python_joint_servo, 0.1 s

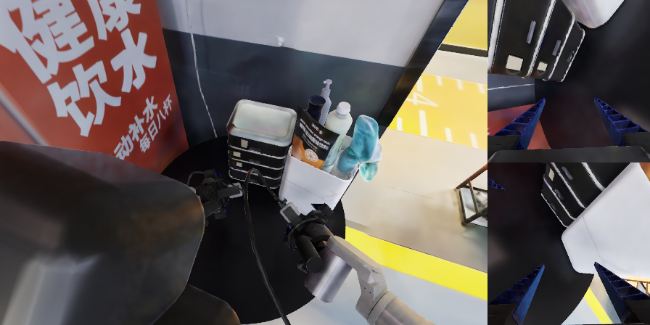R joints -37 -75 58 -121 -17 37 -69, 439 -204 151, 67 34 -66, 72 -50 48, 99. L joints -38 31 -55 -107 -2 77 77, 458 76 111, 72 -7 -70, -62 -51 -59, 100. Camera 55 -162 895, 56 22 -80, 37 -93 0
right.servo_j([-0.641, -1.306, 1.017, -2.115, -0.296, 0.643, -1.201])
right.gripper.move(0.099)
left.servo_j([-0.668, 0.550, -0.961, -1.875, -0.030, 1.343, 1.347])
left.gripper.move(0.100)

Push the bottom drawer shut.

finish()
